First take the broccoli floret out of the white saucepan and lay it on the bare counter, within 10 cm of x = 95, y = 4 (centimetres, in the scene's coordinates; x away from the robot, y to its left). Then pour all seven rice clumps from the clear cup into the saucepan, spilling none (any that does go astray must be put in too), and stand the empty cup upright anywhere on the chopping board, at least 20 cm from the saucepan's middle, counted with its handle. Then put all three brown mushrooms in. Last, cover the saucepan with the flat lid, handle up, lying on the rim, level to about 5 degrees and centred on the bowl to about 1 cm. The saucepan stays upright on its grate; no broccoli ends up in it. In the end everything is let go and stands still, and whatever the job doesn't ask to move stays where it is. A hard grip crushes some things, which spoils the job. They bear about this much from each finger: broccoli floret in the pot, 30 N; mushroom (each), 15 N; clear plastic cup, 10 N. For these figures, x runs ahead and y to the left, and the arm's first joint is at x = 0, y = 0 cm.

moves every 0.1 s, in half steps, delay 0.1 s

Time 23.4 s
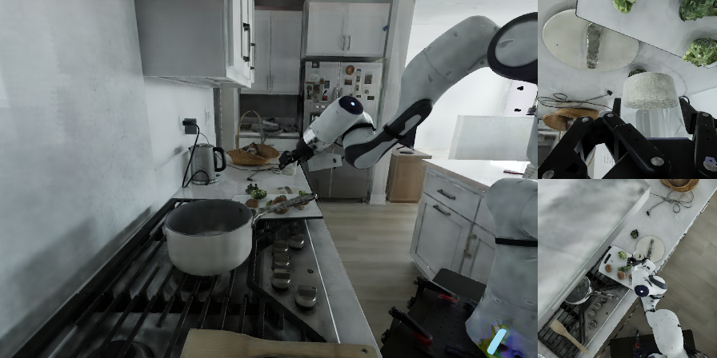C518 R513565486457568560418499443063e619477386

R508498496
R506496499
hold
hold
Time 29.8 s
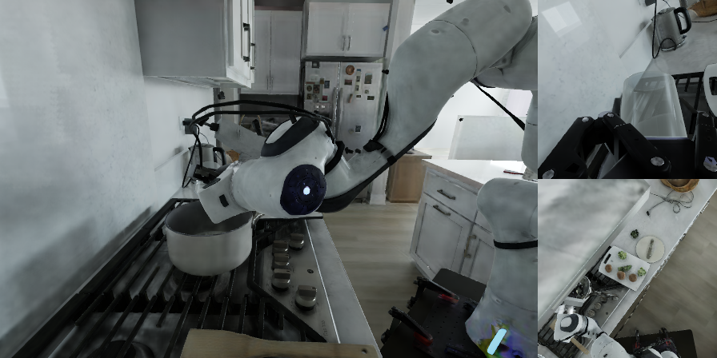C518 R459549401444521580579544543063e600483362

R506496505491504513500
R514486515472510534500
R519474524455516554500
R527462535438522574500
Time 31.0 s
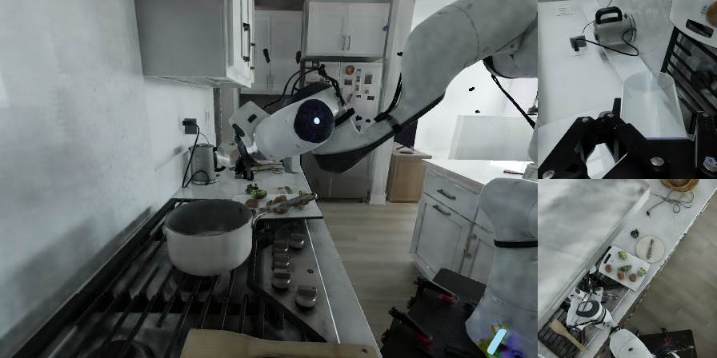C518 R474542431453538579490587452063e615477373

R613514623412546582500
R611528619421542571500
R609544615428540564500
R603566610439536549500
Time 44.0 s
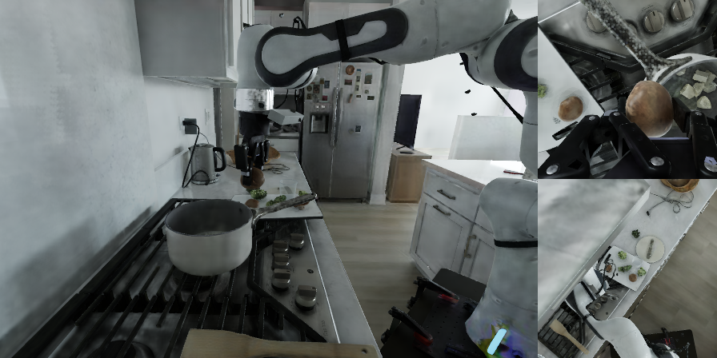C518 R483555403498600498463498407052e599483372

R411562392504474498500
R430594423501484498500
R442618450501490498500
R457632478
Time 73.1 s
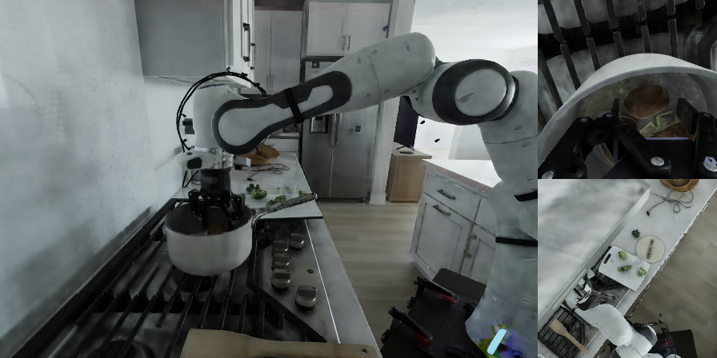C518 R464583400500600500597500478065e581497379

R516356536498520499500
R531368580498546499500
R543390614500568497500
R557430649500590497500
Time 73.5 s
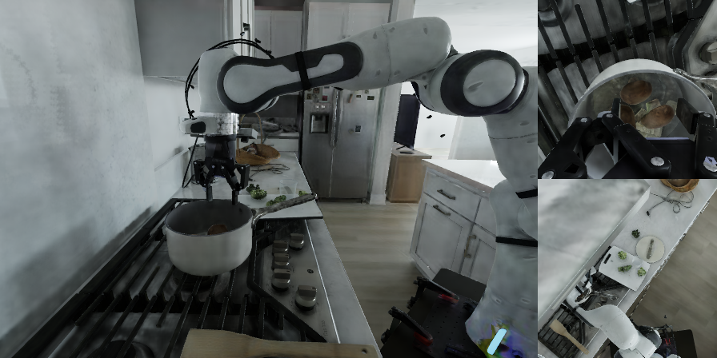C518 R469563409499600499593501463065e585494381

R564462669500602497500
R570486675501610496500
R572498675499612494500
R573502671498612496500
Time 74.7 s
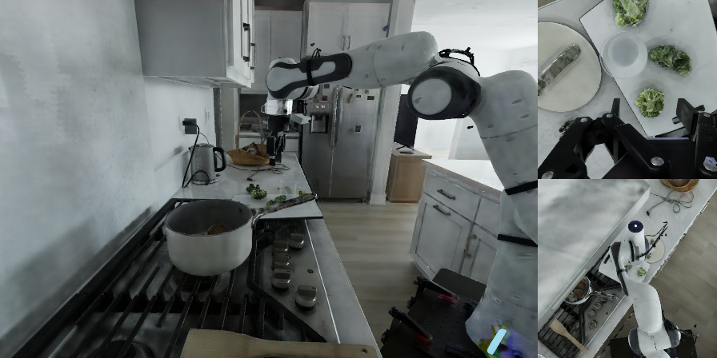C518 R505562487496600498451496413065e591497402

R534548669507604500500
R527558659509586502500
R523568651512572504500
R510584624512554501500e481580566
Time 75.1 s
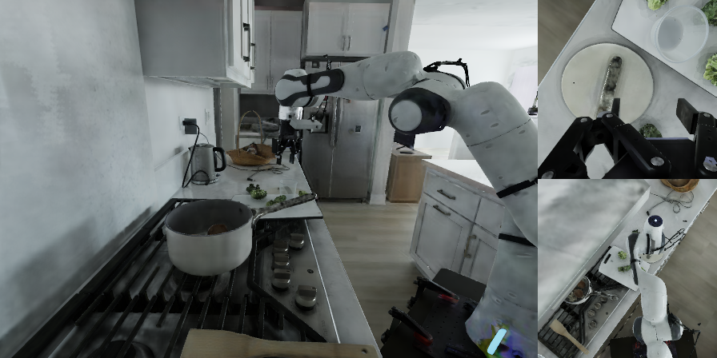C518 R515569511493600501417495445065e589505412

R502594601510542500500
R488602563507526498500
R480606537504516495500
R473584517504508495500
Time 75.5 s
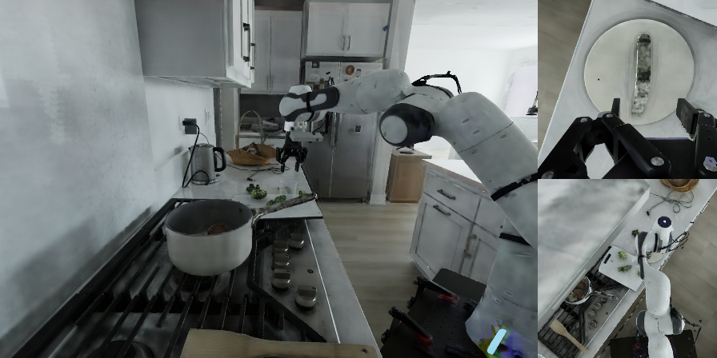C518 R519582522494600504409496460065e589512418

R470560507502504497500
R471532506
R475514504
R476504505
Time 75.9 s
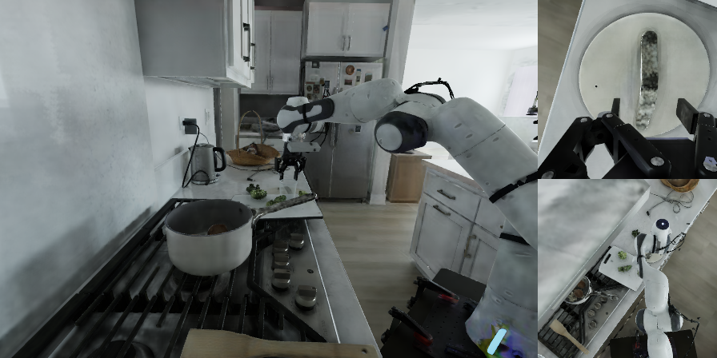C518 R518589523495600503408497461065e587515420

R476504505
R479506505
R479506505
R481508506
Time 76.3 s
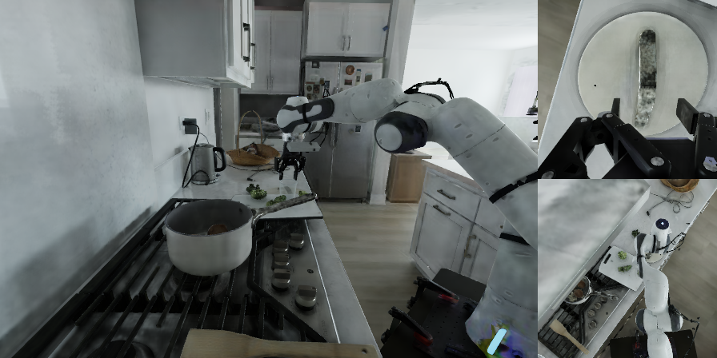C518 R517589523494600504408496461065e587516420

R485508504
R492506504
R498504503
hold
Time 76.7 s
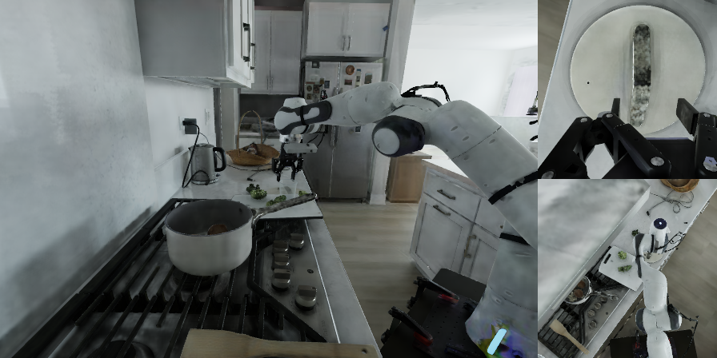C518 R515590523495600505408497461065e586518420

R506496499
R508494499
R508496499
R508496499
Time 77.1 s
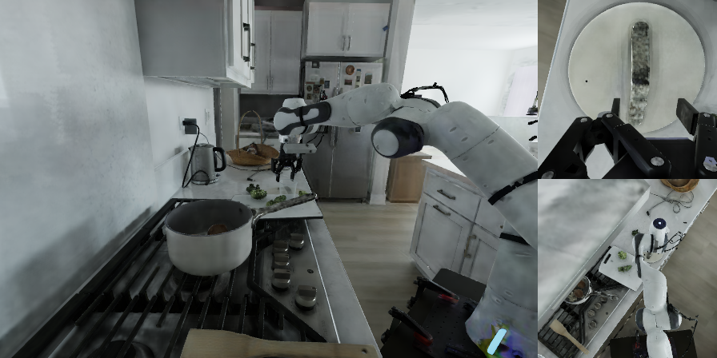C518 R515590524495600505408497461065e586518421

R508498496
R506498495
R505498494
R505498494
R506500492498500496486
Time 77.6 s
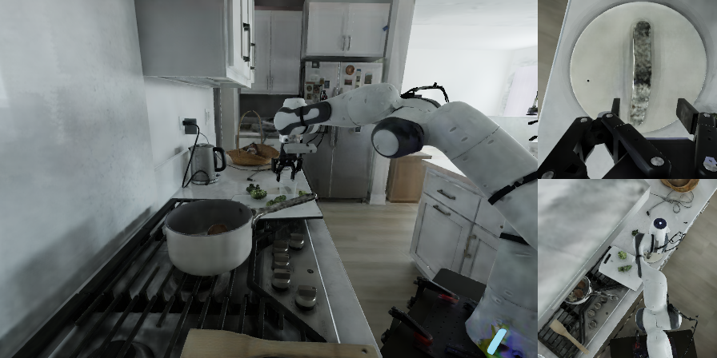C518 R515590524495600505408497462065e586518421

R506504492495500494486
R507522490492498491488
R506542492490498490500
R502564501493500492500
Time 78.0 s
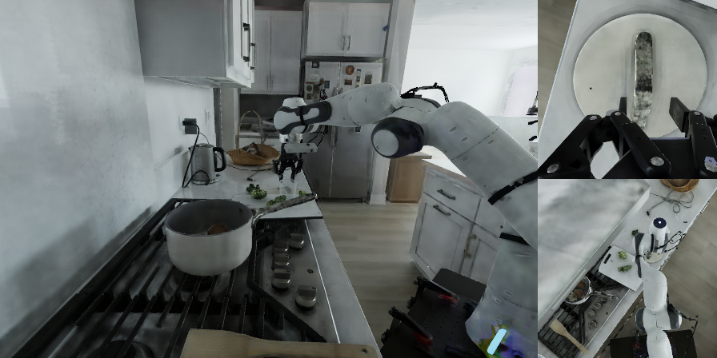C518 R517591521498600501408499461050e586520421

R498580509
R494570511
R489550512
R485526514
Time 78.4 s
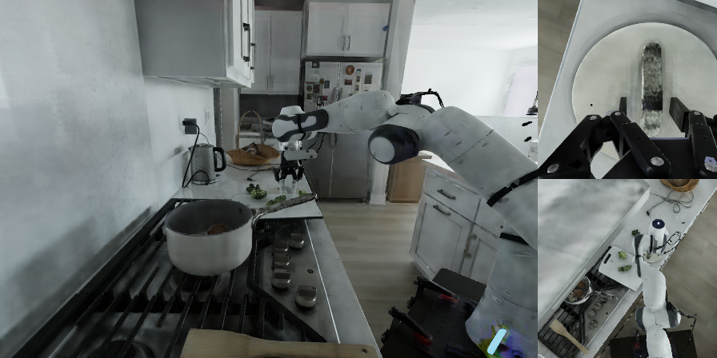C518 R519601520503600497408502461050e585523422

R484512515504500505500
R484506515504500505460
R484508515504500505460
R484508515504500505460
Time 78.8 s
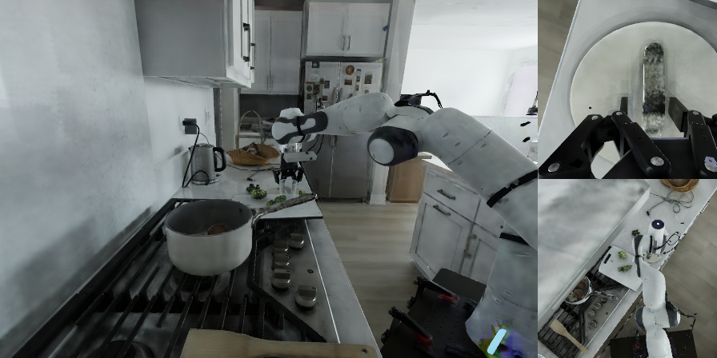C518 R519601520503600498408502461038e584524423

R485510514504500505463
R489510512502500504473
R494510508502500501477
R494510505502500501477
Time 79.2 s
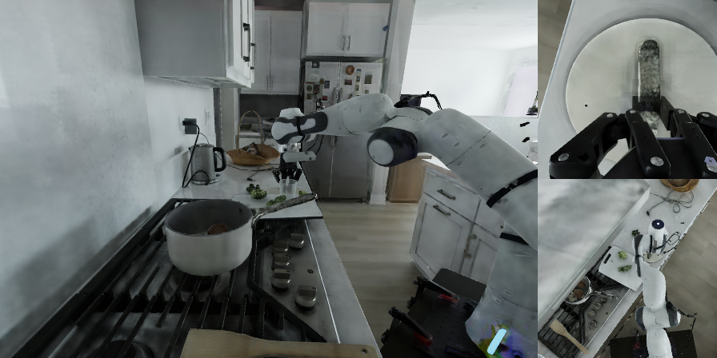C518 R517601522501600499408501461024e584525423

R496510502500500500477
R497510500
R498510499
R500510497
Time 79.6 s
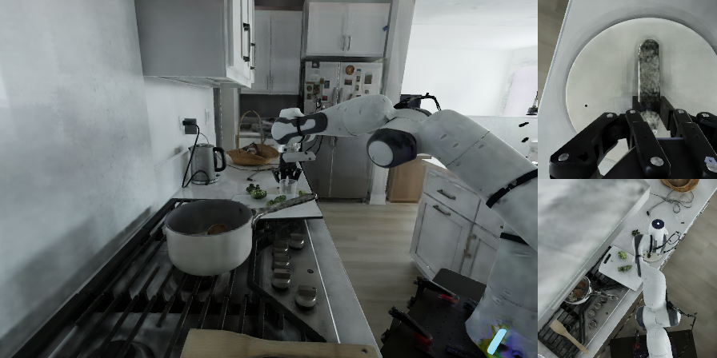C518 R517601522501600500408500461023e585525424

R501510496
R501510496
R501510496
R502510494
R502510494
R502510494
R502510494
R502510494
R502506494
R504504495
R504486495500500500490
R504468498502500501490
R506434499505500504490
R509400502510500507490
R509358502512500511490
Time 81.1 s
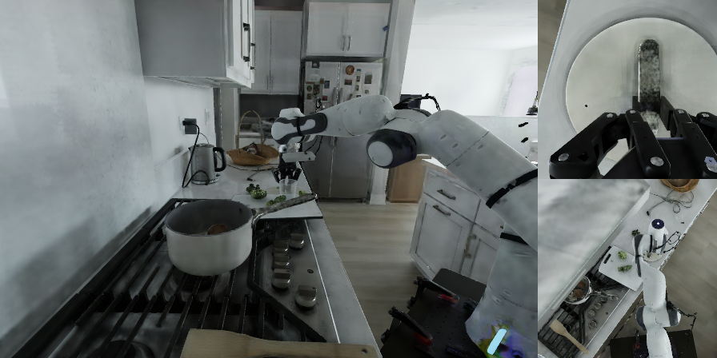C518 R516600524499600502408500461023e585524423

R514322495512500511490
R515300476510500510490
R516296462510498507490
R505312422502496501490
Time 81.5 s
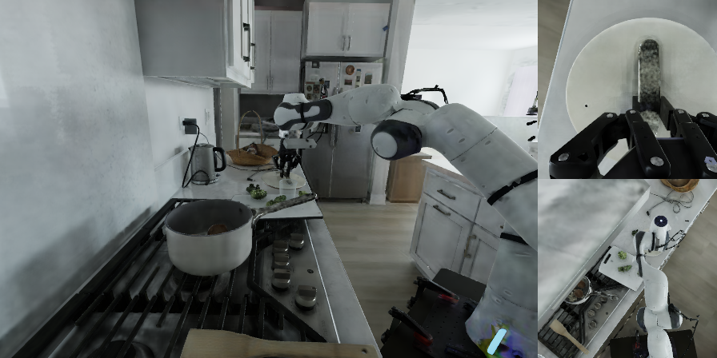C518 R514579527492599510408497461023e587518421

R497332389495494496490
R486354361490494493490
R479370346490494490490
R472396328490492490490
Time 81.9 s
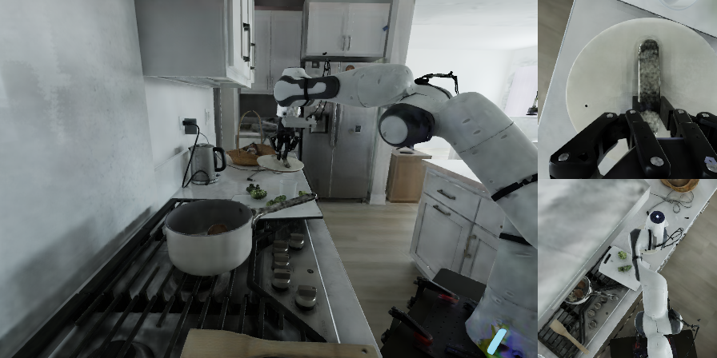C518 R508560513492599508410496458023e587509414

R471416317490492490490
R471440307492492491490
R474456302493494492490
R481464300493494492490
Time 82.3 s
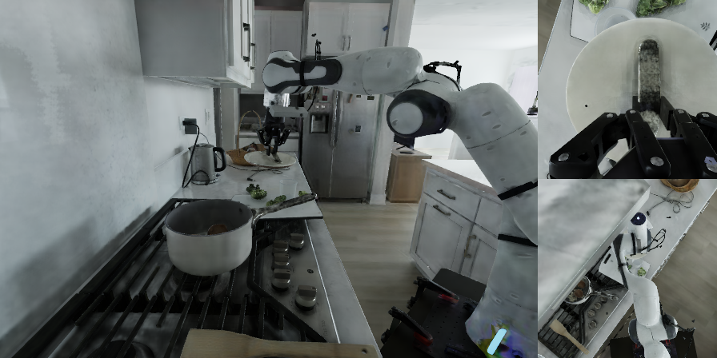C518 R496554488496600505411499454023e586503403

R481468303494492495490
R481468307494492498490
R478470310494492498490
R477470312496492499490
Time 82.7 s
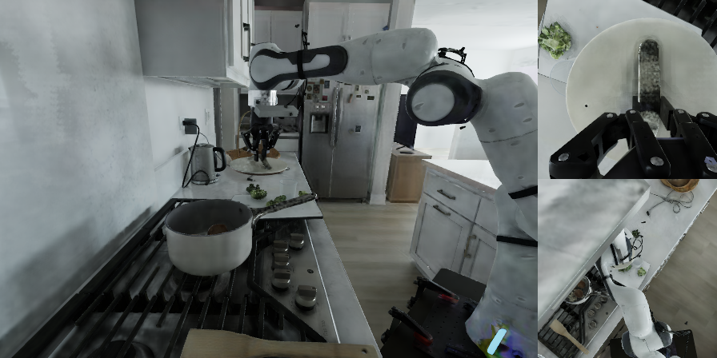C518 R486553461499600503413500450023e586496391

R475470315496492499490
R475468318496492499490
R476468321496492499490
R479468333497494498490
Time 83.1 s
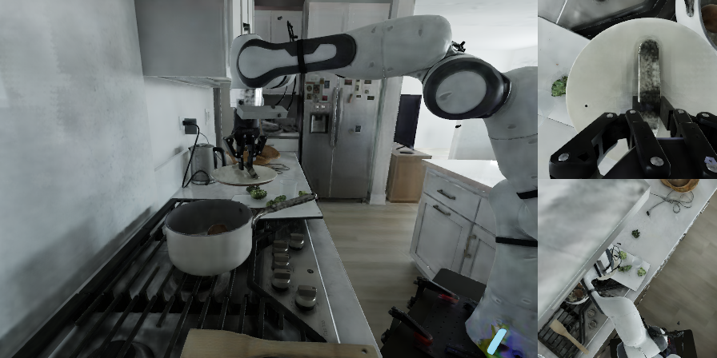C518 R476554433499600501415500447023e585494383

R482466345498494496490
R499466387e519480477
R510464426e521482488
R523462469
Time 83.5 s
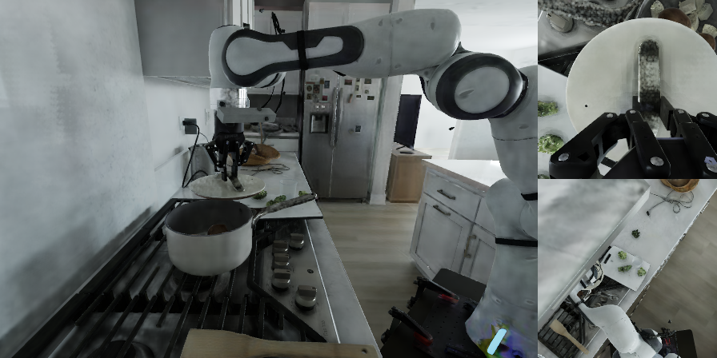C518 R469555412500600500417500444023e584494378

R529458494
R534456505
R534458505
R533458499
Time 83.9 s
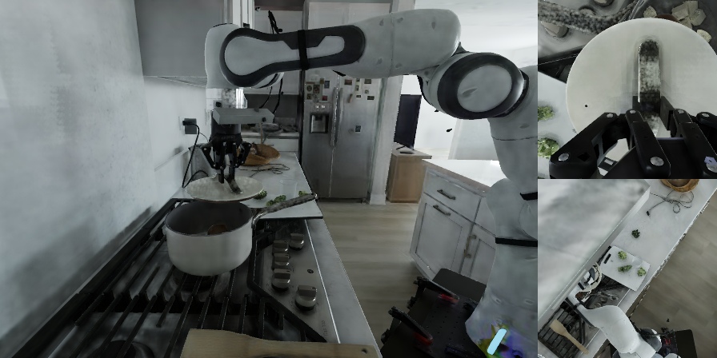C518 R469554412500600500417499445023e585494378

R532460497
R529462494
R522472494
R515486496
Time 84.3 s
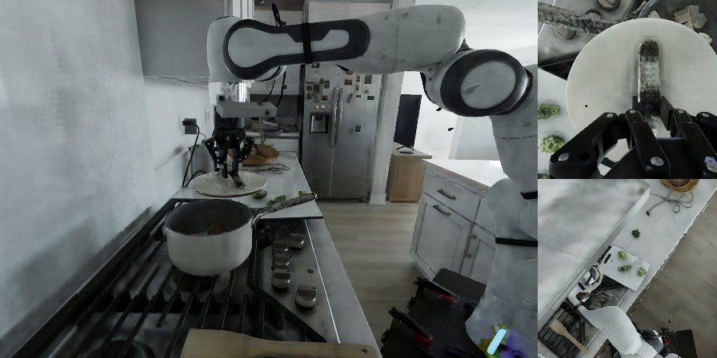C518 R472549411501600500417501444023e586493378

R508500499
R503512500
R500516500
R499512502
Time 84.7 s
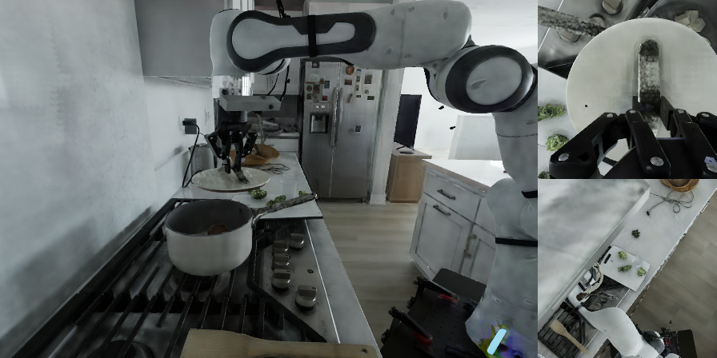C518 R473549411502600499417501444023e587492378

R496506502
R493500502
R492498501
R492498501
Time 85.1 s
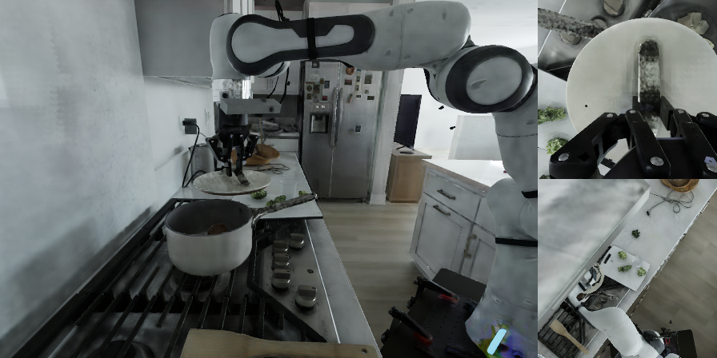C518 R474550411502600499417501444023e587492378

R493498502
R496498502
R497500500
hold
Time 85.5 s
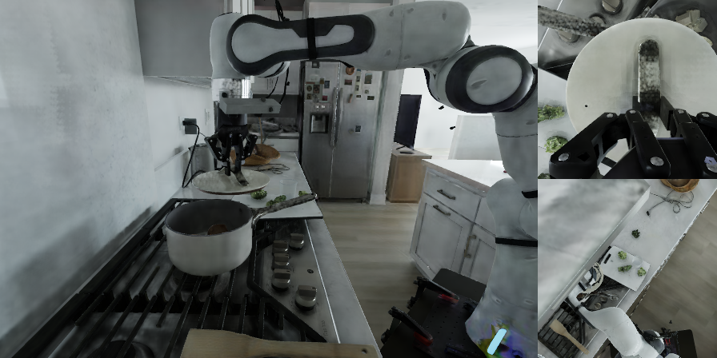C518 R473549411501600500417501444023e587492378

hold
R496502492
R493502485
R482506457
R471510431
R457518404
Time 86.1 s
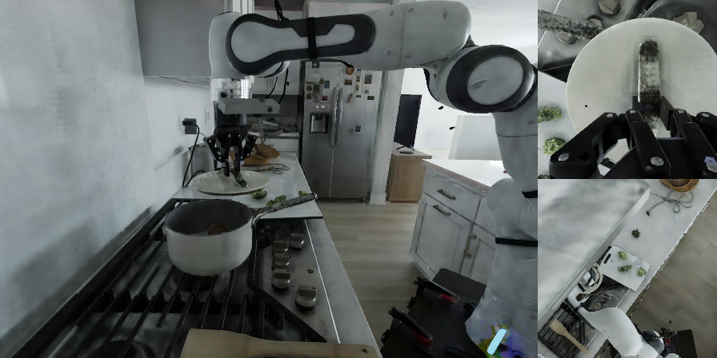C518 R472549407501600499417500445023e587492377

R449524388
R448538399
R450546419
R462548454
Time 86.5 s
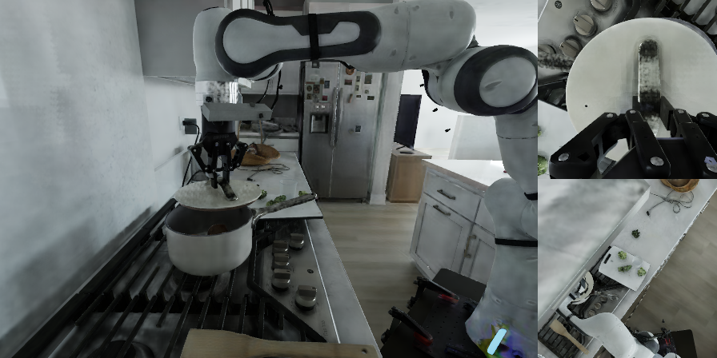C518 R466553390501600499417500444023e585493373

R471548481
R481534499
R486522505
R492512504
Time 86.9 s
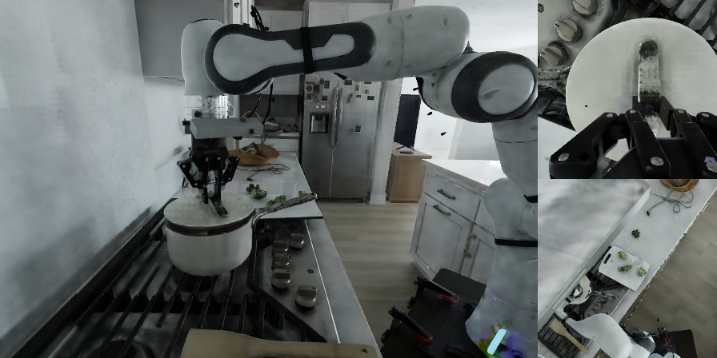C518 R463559387501600499417500444023e582495371

R495506504
R496504505
R496504505
R496504505
R496504505
R496504505
R496504505
R496502502
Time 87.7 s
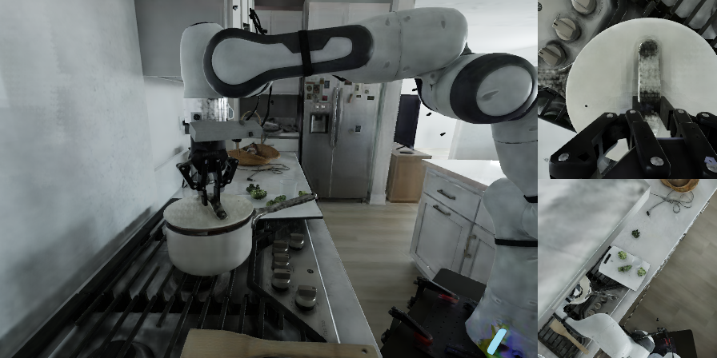C518 R463560387501600499417501444023e582496371

R496500502
R497498500
R497496500
R497496500
hold
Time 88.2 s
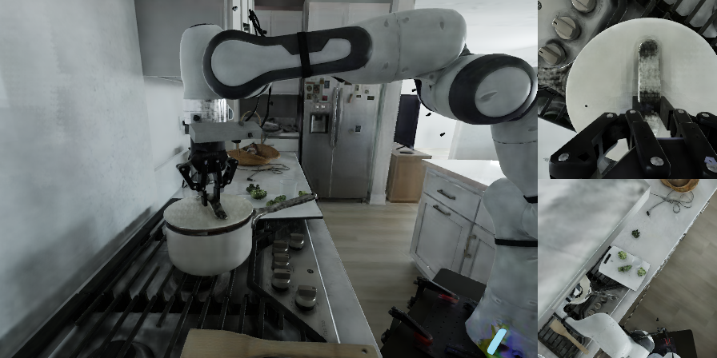C518 R463560388501600500417500445023e582496371

hold
hold
hold
hold
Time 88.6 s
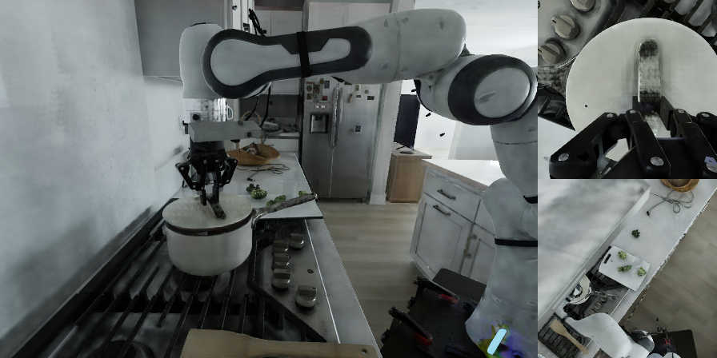C518 R462560388501600500417501445023e581496371

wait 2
R504502498
R504506498
R504508498
R504510498
R504510498
R504506498
R504504498499498502540
R504502498499498502540
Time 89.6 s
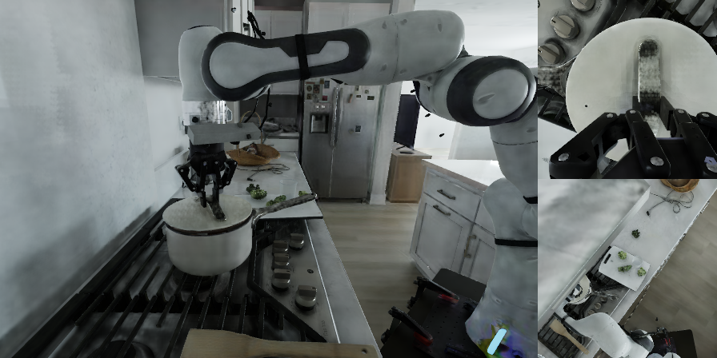C518 R463561388501600500417501445023e581497371

R504502498499498502540
R505504496500498500532
R507506498500498500522
R507506498500498500513
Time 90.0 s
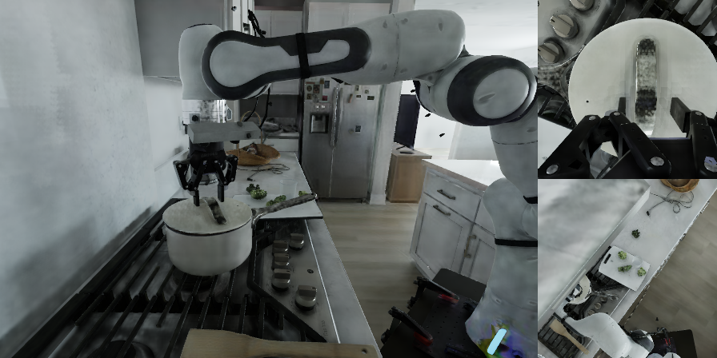C518 R462560388500600500417500444062e581496371

R507506500
R507506500
R507500500
R506492499
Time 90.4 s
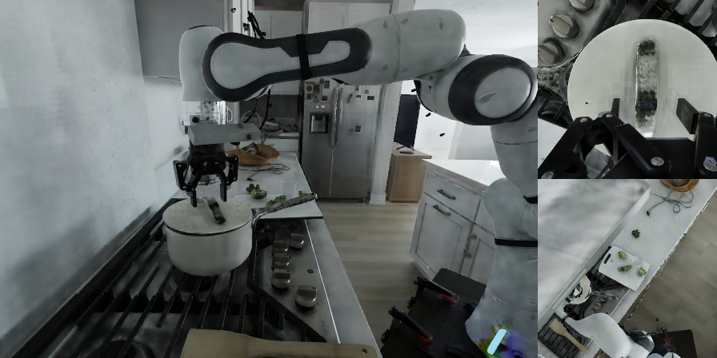C518 R463561388501600500417500444065e582496371

R506472499
R506454499
R521426498
R537404497
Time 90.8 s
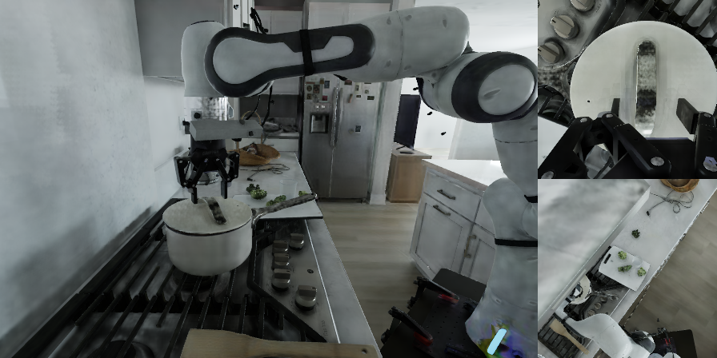C518 R463557387499600500417499444065e584494371

R551394495
R561392495
R551418495
R540446497
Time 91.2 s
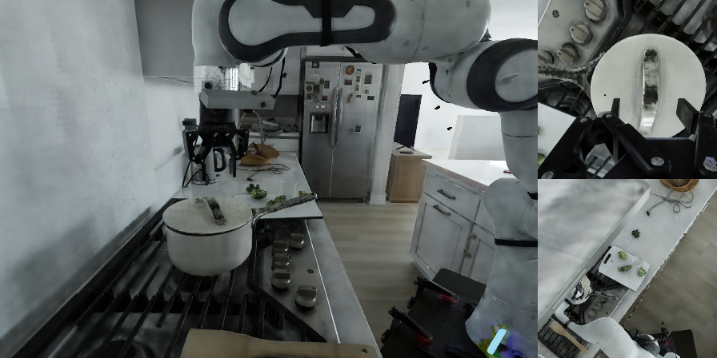C518 R470542387498600500417498444065e588490371

R524478498
R514498498500502493500
R508506499500502493500
R508506499500502493500
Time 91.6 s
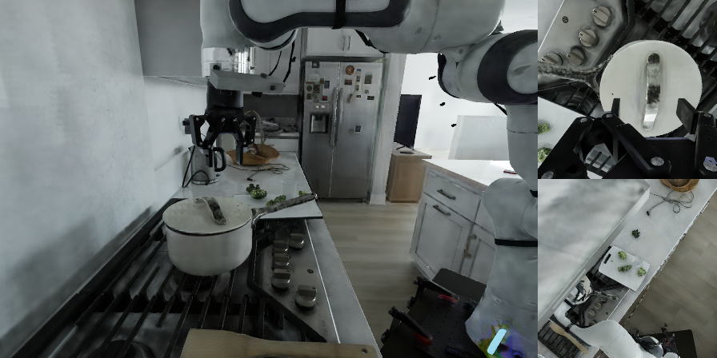C518 R472538387498600499418498443065e591488371

R506504499
R506502499
hold
hold
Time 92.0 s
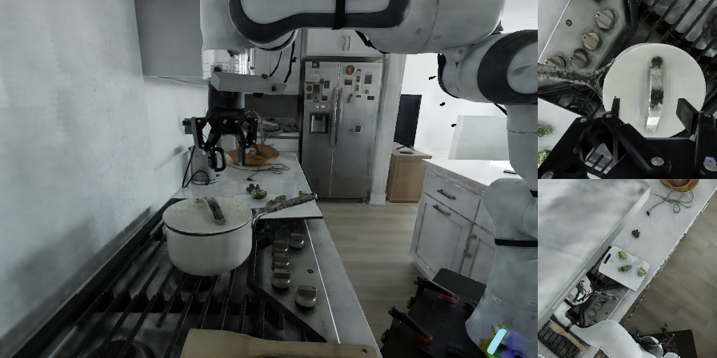C518 R474539386501600499418500443065e591488371

R494498501
R492498501
R490498500
R492500501
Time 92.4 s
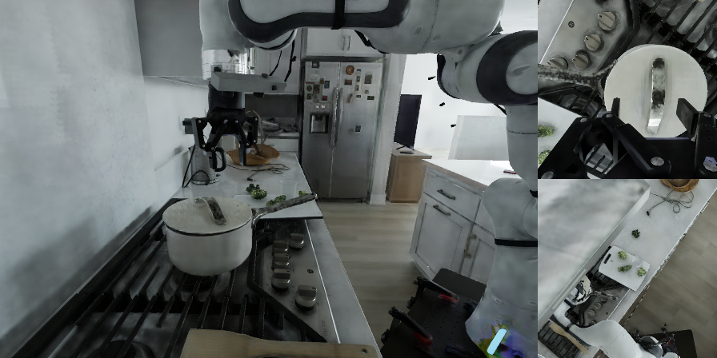C518 R474539386501600499417501444065e590489371

R494500501
hold
hold
hold
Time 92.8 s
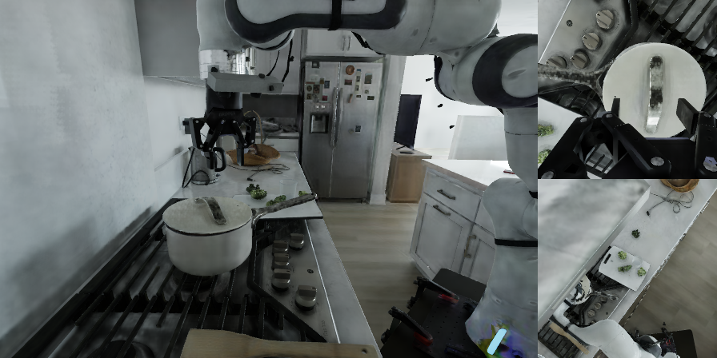C518 R473539386501600500417501444065e589490371

hold
hold
hold
hold
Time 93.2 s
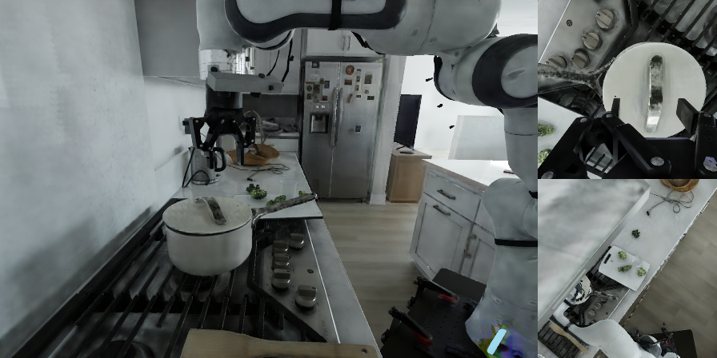C518 R473539387501600500417501444065e589490371

hold
hold
hold
hold
